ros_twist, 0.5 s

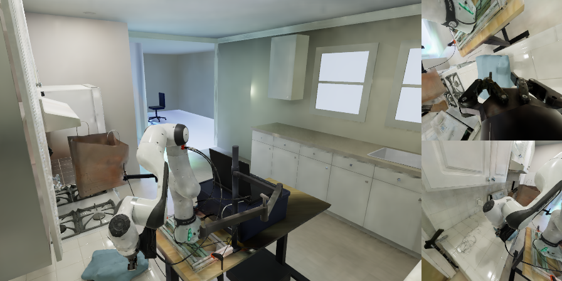R 353 195 115, -24 -48 -85, 35 77 -53, 57. Camera 604 1079 887, -57 -77 -28, -80 60 0

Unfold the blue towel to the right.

twist: {linear: {x: -0.002, y: 0.004, z: -0.027}, angular: {x: 0.00, y: 0.00, z: 0.00}}
gripper: {position: 0.056}
